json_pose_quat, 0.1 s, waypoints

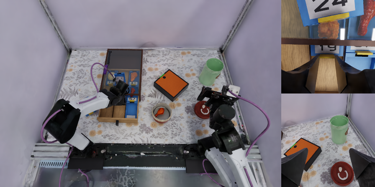R 226 -318 291, 98 -22 -3, -22 -97 -10, 87. L 288 149 57, 56 0 -83, -1 -100 0, 33. Camera -174 -3 966, 49 3 -87, 1 -100 -2
{"right": {"position": [0.226, -0.318, 0.291], "rotation": [0.041, 0.707, -0.116, 0.697], "gripper": 0.087}, "left": {"position": [0.288, 0.149, 0.057], "rotation": [0.001, -0.956, 0.003, -0.293], "gripper": 0.033}}

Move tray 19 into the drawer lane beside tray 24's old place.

{"right": {"position": [0.226, -0.318, 0.292]}, "left": {"position": [0.288, 0.150, 0.064], "rotation": [0.002, -0.962, 0.004, -0.274], "gripper": 0.001}}
